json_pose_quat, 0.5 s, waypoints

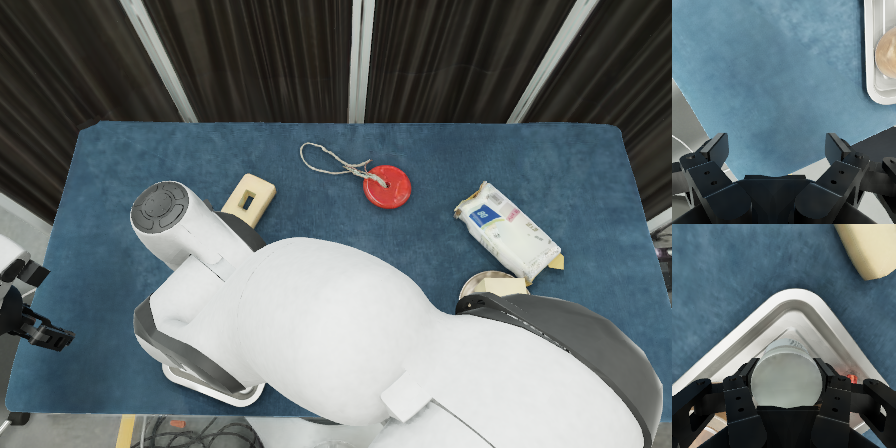R 410 202 54, 0 1 -100, 54 -84 -1, 47. L 307 444 150, 0 0 -100, -44 -90 0, 85. Camera 208 -16 859, 37 3 -93, 4 -100 -1
{"right": {"position": [0.410, 0.202, 0.054], "rotation": [0.004, -0.960, -0.281, 0.001], "gripper": 0.047}, "left": {"position": [0.307, 0.444, 0.150], "rotation": [0.002, 0.974, -0.225, 0.000], "gripper": 0.085}}

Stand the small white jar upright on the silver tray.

{"right": {"position": [0.410, 0.200, 0.030], "rotation": [0.002, -0.960, -0.281, 0.002], "gripper": 0.007}, "left": {"position": [0.323, 0.428, 0.145]}}
